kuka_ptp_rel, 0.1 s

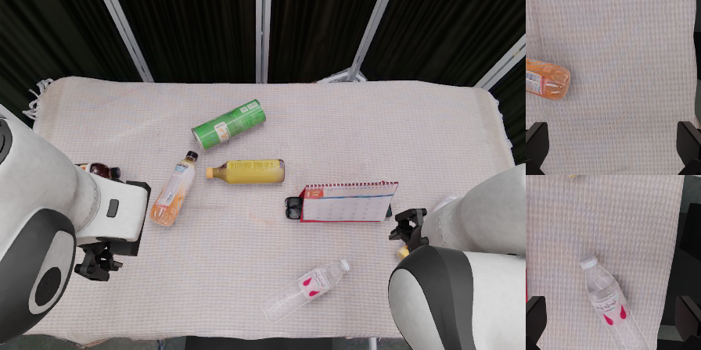R joints 4 -35 -2 -154 2 115 38, 331 -228 273, -7 5 -100, -99 -15 6, 85. L joints -1 -40 0 -153 1 112 44, 331 249 313, -1 2 -100, -100 0 1, 85. Camera 243 13 867, 36 2 -93, 8 -100 1

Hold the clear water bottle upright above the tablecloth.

R: PTP_REL {A1 1.15, A2 2.75, A3 -0.76, A4 0.37, A5 1.42, A6 1.03, A7 -2.83}
